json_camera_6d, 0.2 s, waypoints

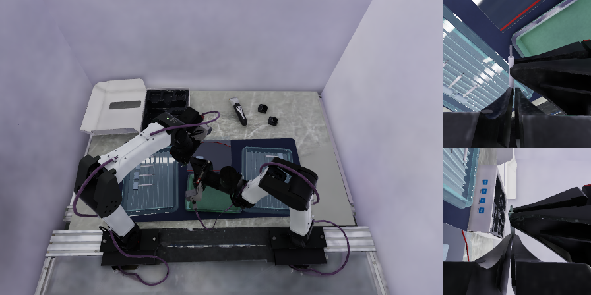R -114 51 927, -91 -33 26, -3 -55 -83, 4. L -136 52 913, 11 34 93, 81 52 -29, 4. Camera 965, 3 -52 -86
{"right": {"position": [-0.114, 0.051, 0.927], "rotation": [-0.419, 0.765, -0.488, -0.035, -0.551, -0.834], "gripper": 0.004}, "left": {"position": [-0.136, 0.052, 0.913], "rotation": [0.580, -0.786, 0.216, 0.807, 0.517, -0.286], "gripper": 0.004}}

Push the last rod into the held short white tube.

{"right": {"position": [-0.111, 0.047, 0.929], "rotation": [-0.412, 0.769, -0.489, -0.035, -0.550, -0.834], "gripper": 0.000}, "left": {"position": [-0.138, 0.054, 0.910], "rotation": [0.580, -0.786, 0.213, 0.807, 0.517, -0.285], "gripper": 0.017}}
